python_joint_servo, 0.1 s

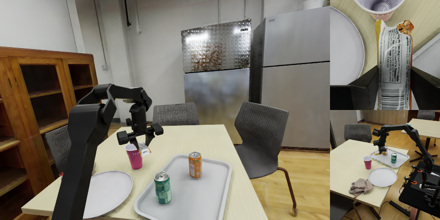R joints 6 127 115 -66 -7 -34, 473 70 163, 18 14 -97, 65 -76 1, 29. Camera -96 -251 479, 92 32 -24, 30 -95 -10
arm.servo_j([0.102, 2.225, 2.003, -1.157, -0.125, -0.590])
arm.gripper.move(0.029)

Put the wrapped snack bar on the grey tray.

arm.servo_j([-0.010, 2.177, 1.866, -1.025, -0.091, -0.358])
arm.gripper.move(0.018)
